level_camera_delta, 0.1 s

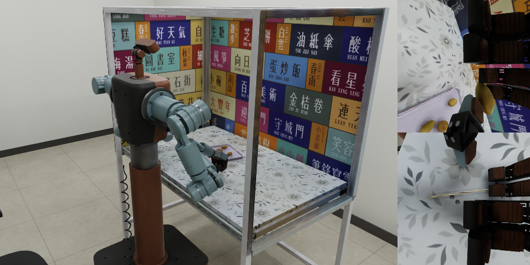R 47 826 1656, -34 88 -33, -75 -47 -47, 38, tips -73 -73 108, -78 -120 115, -56 -133 113, -14 -82 62, 5 -92 52. L 54 678 2054, 47 87 18, 70 -49 52, 13, tips -69 84 97, -73 117 109, -43 108 98, -12 83 62, 8 92 53. Camera 851, 0 34 94, 100 0 0

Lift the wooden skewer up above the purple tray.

R497501487500495500502t501500500i500500500m500500500r500500500l500500500 L501500498500501500498t500500500i500500500m500499500r500500499l500500500
